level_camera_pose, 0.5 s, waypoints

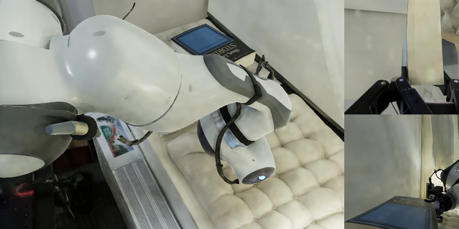R 120 540 649, -16 8 98, 7 100 -7, 43. Camera 692, 0 74 67, 100 0 0
R530635412484508598507600493043

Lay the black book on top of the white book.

R529641412485509598507599492003
